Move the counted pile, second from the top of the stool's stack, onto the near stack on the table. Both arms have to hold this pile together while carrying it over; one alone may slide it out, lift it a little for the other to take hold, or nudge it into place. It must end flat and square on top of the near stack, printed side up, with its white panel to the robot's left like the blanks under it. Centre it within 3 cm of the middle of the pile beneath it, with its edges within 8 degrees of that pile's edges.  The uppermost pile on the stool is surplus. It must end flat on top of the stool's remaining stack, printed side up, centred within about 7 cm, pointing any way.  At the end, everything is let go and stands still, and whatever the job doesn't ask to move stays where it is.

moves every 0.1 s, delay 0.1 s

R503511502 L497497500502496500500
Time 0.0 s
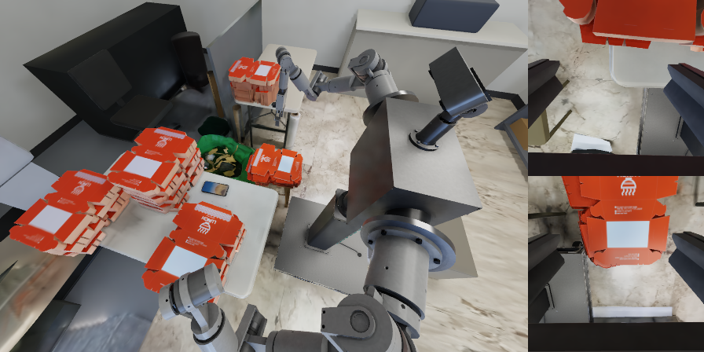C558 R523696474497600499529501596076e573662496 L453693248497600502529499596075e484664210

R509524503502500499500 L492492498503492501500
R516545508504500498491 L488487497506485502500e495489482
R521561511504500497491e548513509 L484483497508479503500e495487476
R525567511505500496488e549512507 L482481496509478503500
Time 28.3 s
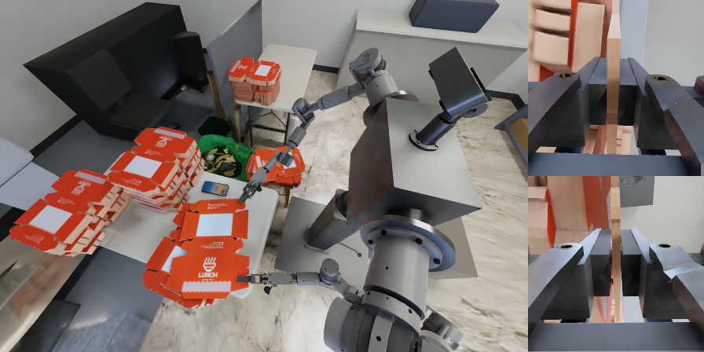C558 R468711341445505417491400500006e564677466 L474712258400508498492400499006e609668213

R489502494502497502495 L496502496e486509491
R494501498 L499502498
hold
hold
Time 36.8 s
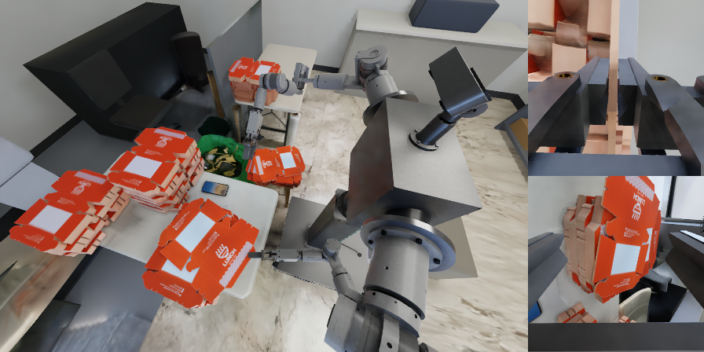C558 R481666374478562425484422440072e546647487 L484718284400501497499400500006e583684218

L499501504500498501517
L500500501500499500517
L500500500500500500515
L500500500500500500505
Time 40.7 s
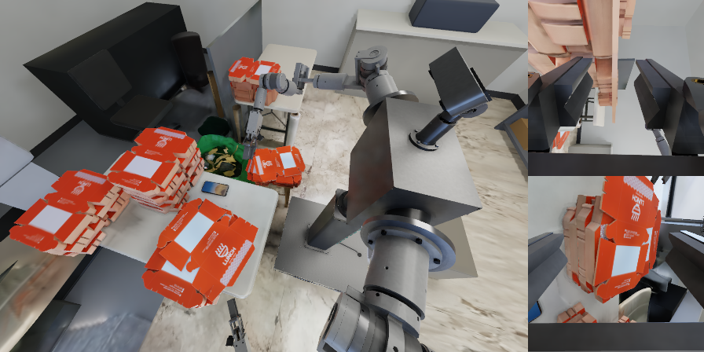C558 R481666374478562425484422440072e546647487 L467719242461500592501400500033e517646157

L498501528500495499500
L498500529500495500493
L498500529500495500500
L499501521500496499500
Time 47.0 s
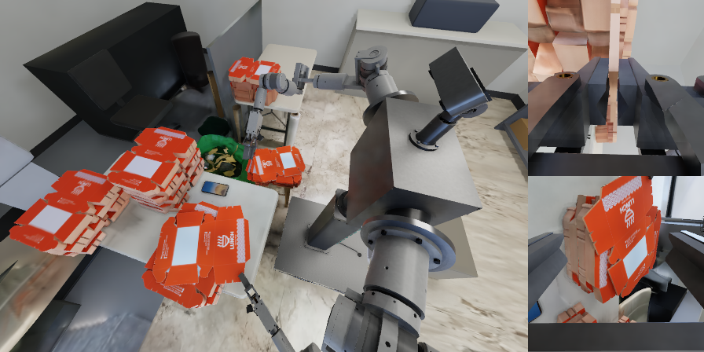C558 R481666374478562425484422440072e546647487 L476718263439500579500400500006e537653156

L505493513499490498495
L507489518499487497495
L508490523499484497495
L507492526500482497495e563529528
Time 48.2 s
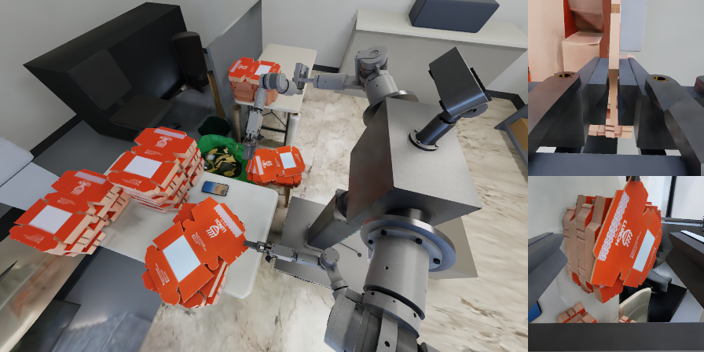C558 R481666374478562425484422440072e546647487 L479713295402506520495400502006e582682210

L489498531501482500495e467517576
L487498531501482500495e426519571
L484497528502484501495
L483495525502485501495
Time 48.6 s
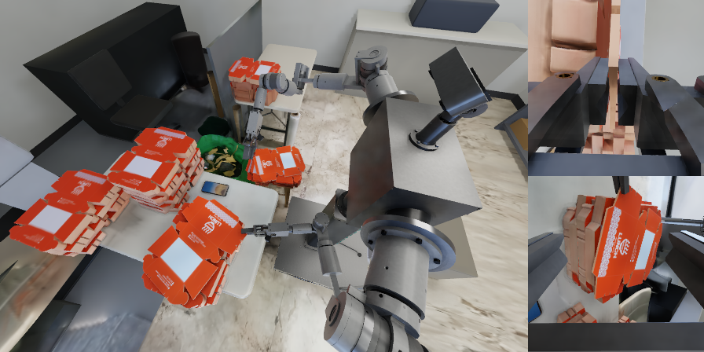C558 R481666374478562425484422440072e546647487 L474714308400506493494400500006e566688242

L488495518501490501495e434488556
L490493512500495502495
L496497505
L499498501
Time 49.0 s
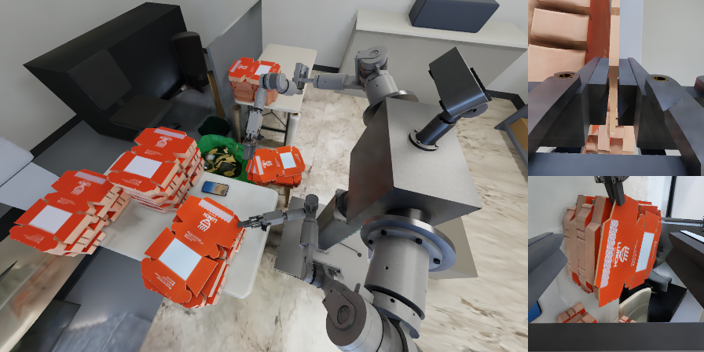C558 R481666374478562425484422440072e546647487 L470713314402505480495400499006e543685263

hold
hold
L499497501501498499495
L499495502501496498495
L498491504501494498495e470482529
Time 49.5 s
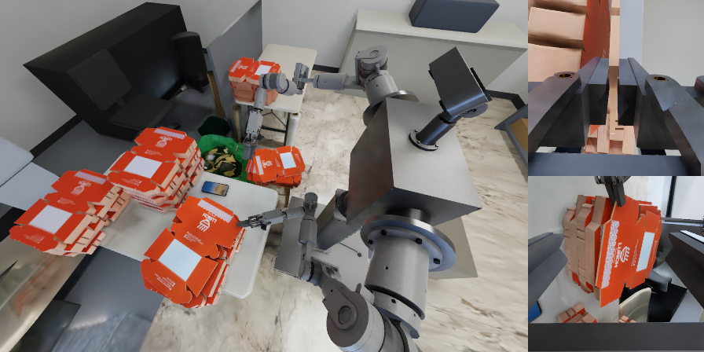C558 R481666374478562425484422440072e546647487 L469712314403506478494400498006e539683266

L497489505501493498495
L495487505501493498495
L495488505501493498495
L497491504500495499495
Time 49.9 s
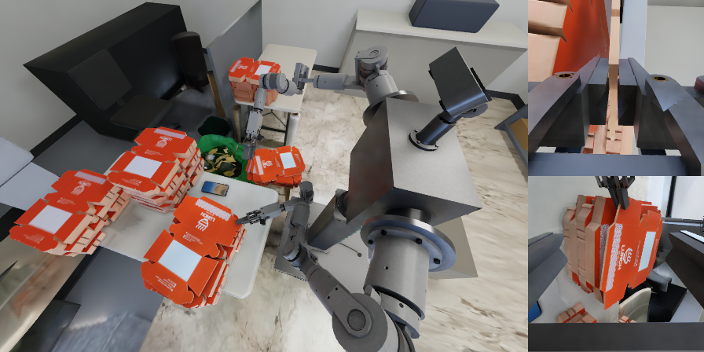C558 R481666374478562425484422440072e546647487 L468708316406510468491401496006e526673280

L498493503499496500495
L499497502
hold
hold
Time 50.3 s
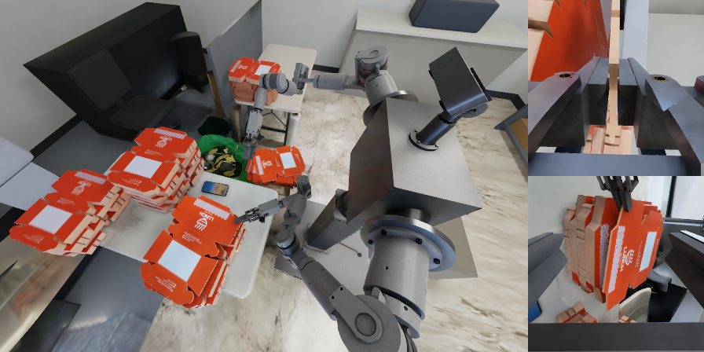C558 R481666374478562425484422440072e546647487 L467706316407511465490401495006e520666287

hold
L501500497500499500495
L502500494
L504500491500498501495
L504500489e508512489
L504500492e509514487
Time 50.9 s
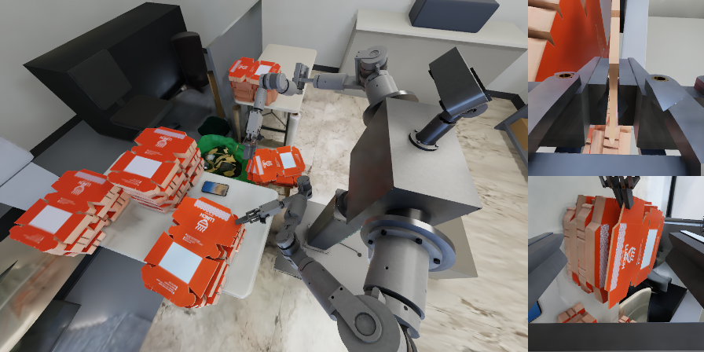C558 R481666374478562425484422440072e546647487 L469706314407511464490401495006e521667286

L503501494500499500495
L501501497
hold
hold
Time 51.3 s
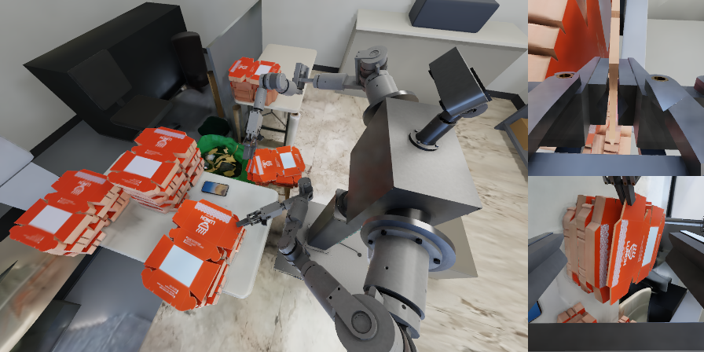C558 R481666374478562425484422440072e546647487 L470706312408511463490401495006e522670283

hold
L499503502501500495514
L498505504503500491505
L496506506504500488509
L495507508505500487500e495506489
L494507508506500487512e499509487
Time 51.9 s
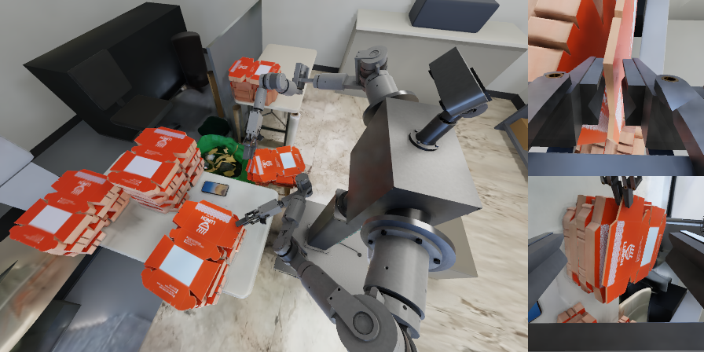C558 R481666374478562425484422440072e546647487 L469708314411526463476403491014e518669281

L495508506506499487510
L495506504505500489515
L496504501504501491510e498508486
L502502502502501495506e510510491
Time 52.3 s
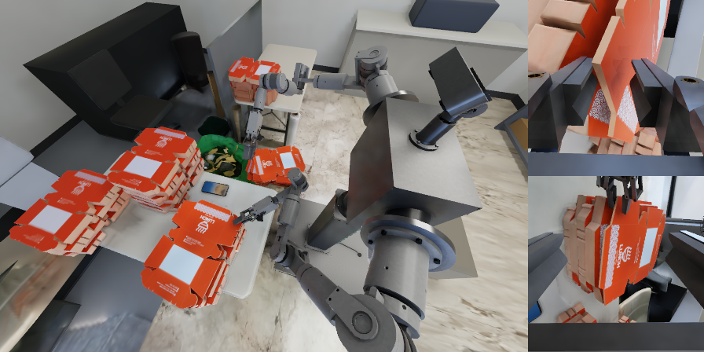C558 R481666374478562425484422440072e546647487 L467711316417544466459410483029e516671277

L509501504
L515501506
L519500508
L522500509
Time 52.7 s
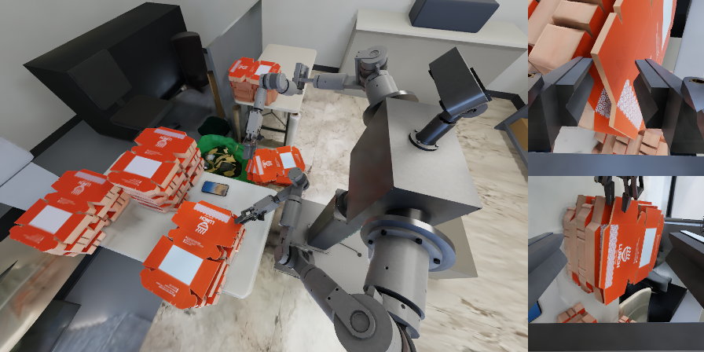C558 R481666374478562425484422440072e546647487 L471711318418547467457412482032e519672278

L524500509e497487517
L521495507500503500500
L516488504500505500500e501499502
L511486499500505500500
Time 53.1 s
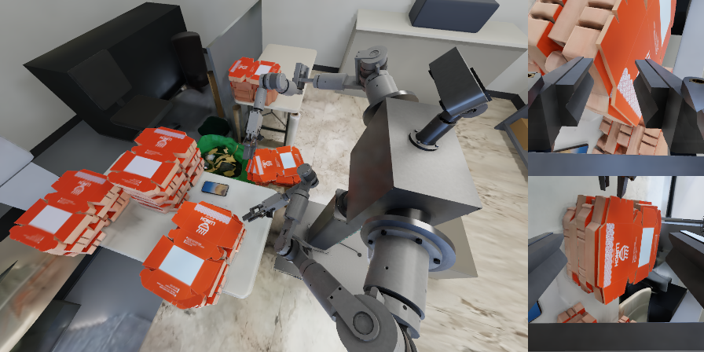C558 R481666374478562425484422440072e546647487 L480710321417547469457412483032e519669282

L507484497500505500500
L503491498500503500500
Le506506495
Le507506496
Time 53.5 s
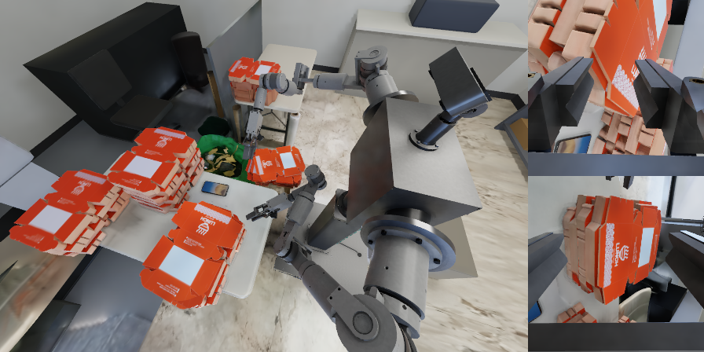C558 R481666374478562425484422440072e546647487 L483705320416547473455412485032e519670281

hold
hold
hold
hold
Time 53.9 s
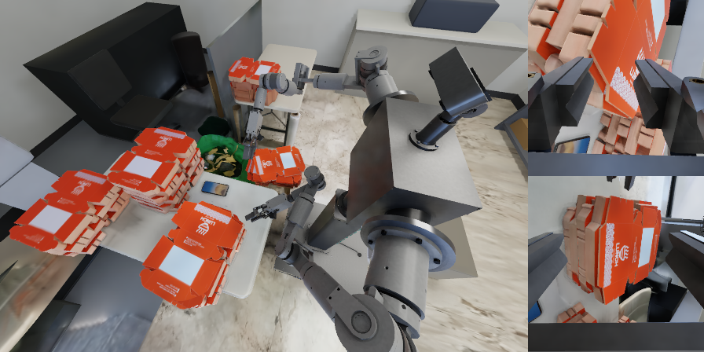C558 R481666374478562425484422440072e546647487 L482705319416547473456412485032e520671280

hold
hold
hold
hold
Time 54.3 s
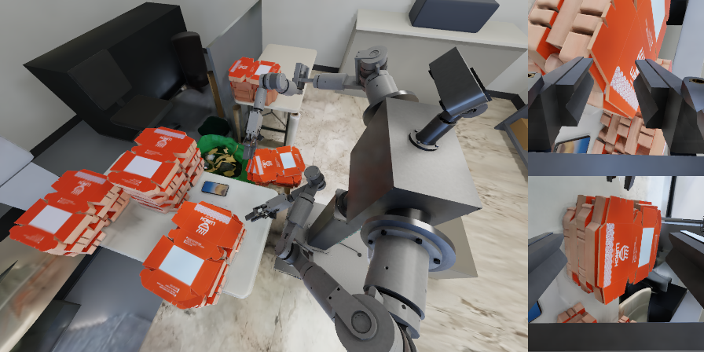C558 R481666374478562425484422440072e546647487 L482705319416547473456412485032e520671280

hold
hold
hold
hold
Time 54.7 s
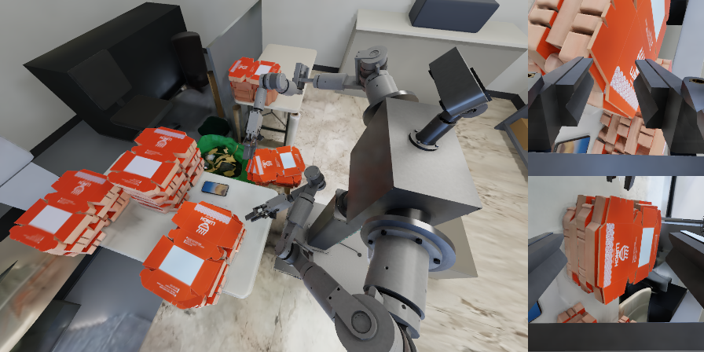C558 R481666374478562425484422440072e546647487 L482705319416547473456411485032e520671280

hold
hold
hold
hold
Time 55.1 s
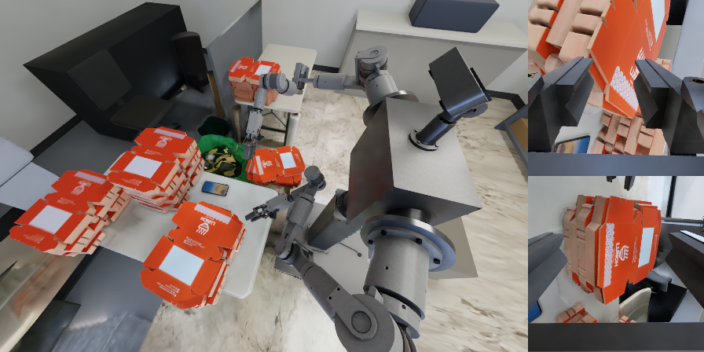C558 R481666374478562425484422440072e546647487 L482705319416547473456411485032e520671280

done
